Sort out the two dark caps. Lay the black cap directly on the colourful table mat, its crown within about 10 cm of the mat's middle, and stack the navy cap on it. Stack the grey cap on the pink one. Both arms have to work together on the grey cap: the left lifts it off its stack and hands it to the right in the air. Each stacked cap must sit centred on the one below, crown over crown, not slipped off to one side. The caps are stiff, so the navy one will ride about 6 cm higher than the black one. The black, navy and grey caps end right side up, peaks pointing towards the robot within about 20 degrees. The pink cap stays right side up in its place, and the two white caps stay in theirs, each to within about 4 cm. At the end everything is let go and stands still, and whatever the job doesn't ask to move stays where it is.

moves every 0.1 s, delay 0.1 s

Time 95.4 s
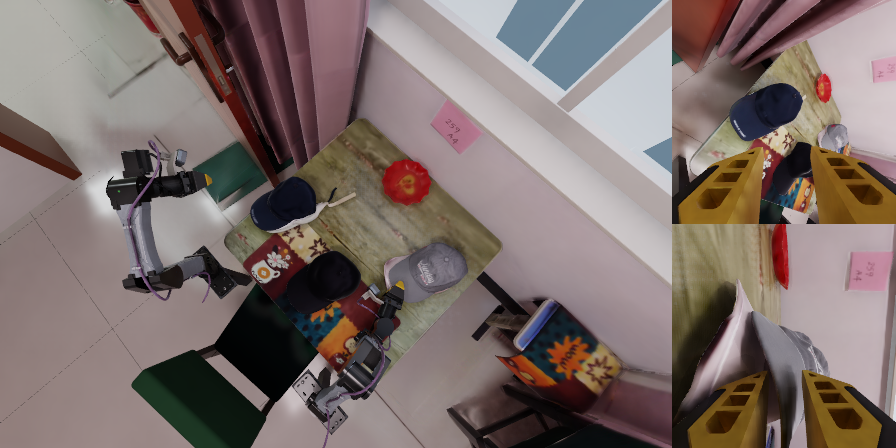C576 R556798271545510589508401508023 L401731343566565537572431493036

R495482495505500496500
R497481497505500496500
R497480497505500496500
R496480496505500496500
R497479497505500496500
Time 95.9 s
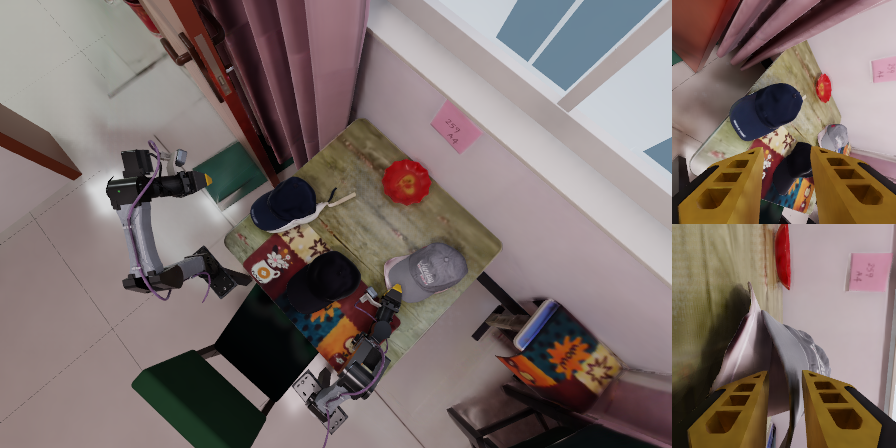C576 R553799268545511589508401508023 L401731343566565537572431493036

R499478499505500496500
R501477502505500496500
R501477502505500496500
R501477502505500496500
R501477502505500496500
R501479502505500496500
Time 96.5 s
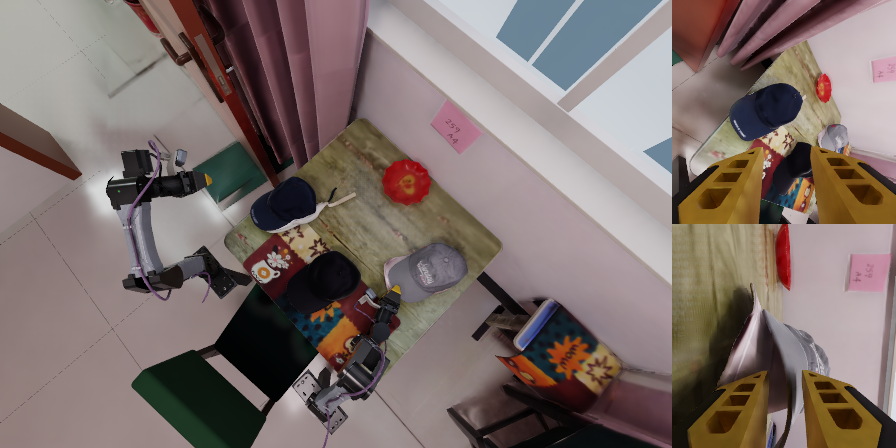C576 R553798268545510589508401507023 L401731343566565537572431493036

R501487501504500497500
R500493501
R500496501
R500498501
hold
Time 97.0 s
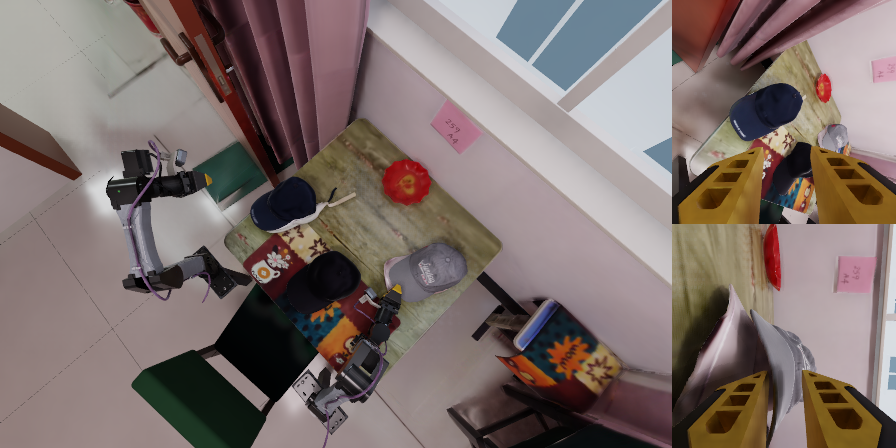C576 R553794268545506589505400504023 L401731343566565537572431493036

hold
hold
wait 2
R501502500499500501492
R501504500498500501492
R501506500496500502488
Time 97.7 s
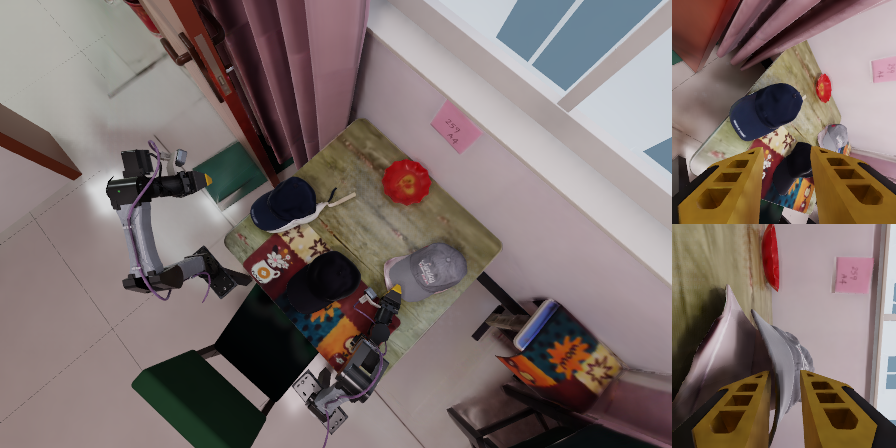C576 R553793268545505589504400503018 L401731343566565537572431493036

R501508500495500503492
R500508499495500503500
R500508499495500503500
R497508495493500504500
R495509493492500504500
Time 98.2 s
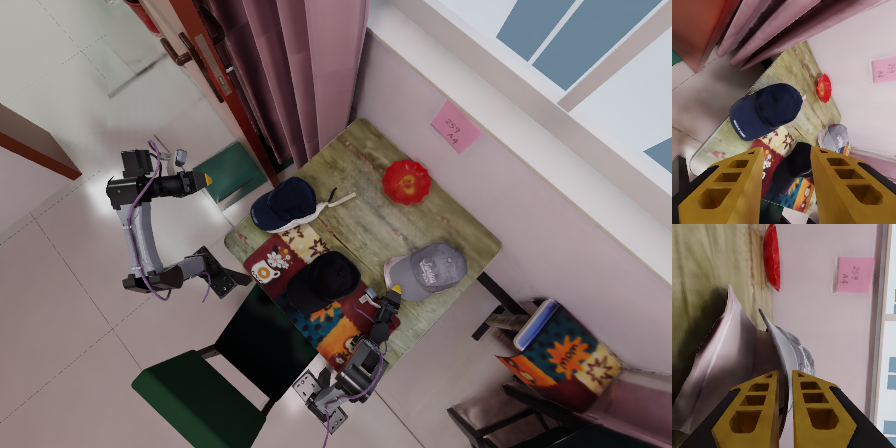C576 R553793268545506589505400504006 L401731343566565537572431493036

R493510491491500505500
R494512491492500504500
R494513491492500505500
R493514490492500505500
R492514490491500505500
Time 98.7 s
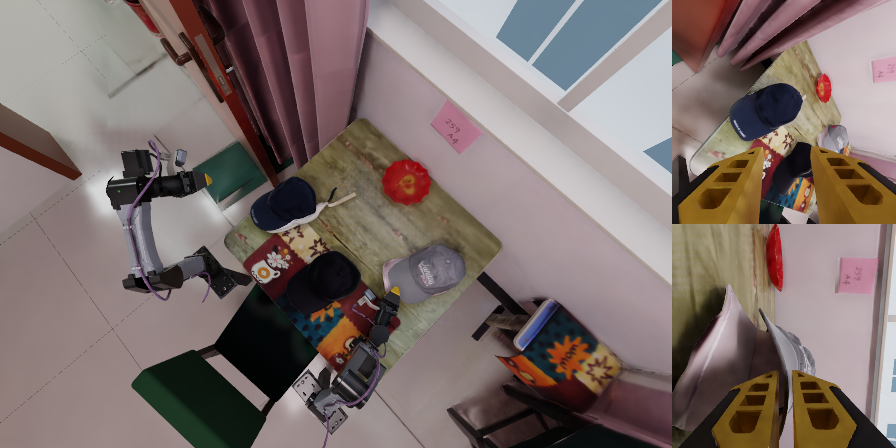C576 R551792266545509589506400507006 L401731343566565537572431493036

R494514492492500505500
R496514494493500504500
R497515495493500504500
R497515495493500504500
R497515495493500504500
